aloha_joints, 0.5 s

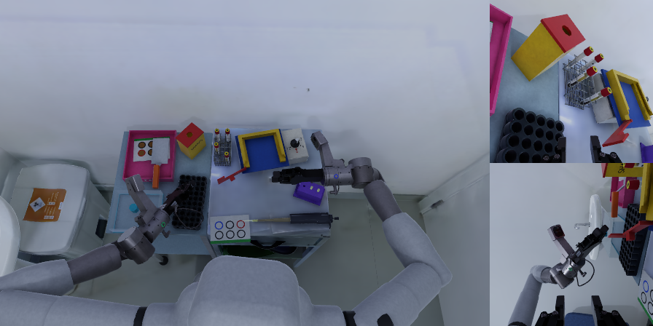R joints 43 50 -56 -75 113 68 42, 410 -89 171, -7 100 3, 0 3 -100, 29. L joints -76 83 119 -134 -115 -26 15, 404 185 103, 82 -42 -40, -3 -72 69, 26. Camera 30 -1 1134, 40 1 -92, 2 -100 0
[-1.327, 1.450, 2.076, -2.337, -2.010, -0.453, 0.256, 0.37, 0.754, 0.878, -0.986, -1.302, 1.978, 1.186, 0.734, 0.41]

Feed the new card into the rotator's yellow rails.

[-1.120, 1.405, 2.209, -2.384, -1.998, -0.768, -0.021, 0.36, 1.049, 0.830, -1.344, -1.165, 1.954, 1.169, 0.929, 0.40]
